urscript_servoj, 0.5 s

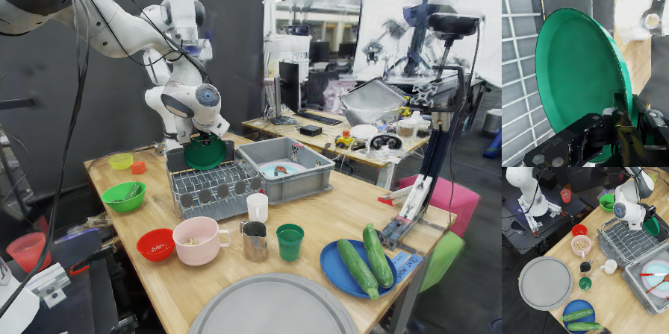R joints 39 34 -16 -104 97 137 -34, 630 406 225, 23 78 -58, 17 55 82, 11. Camera 241 -523 534, 50 75 -43, 82 -58 -5
servoj([0.6879, 0.5998, -0.2789, -1.8159, 1.6848, 2.3943, -0.5880])
rq_move(224)

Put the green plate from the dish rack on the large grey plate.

servoj([0.7070, 0.3531, -0.3310, -1.9356, 1.3994, 2.4059, -0.3982])
rq_move(255)
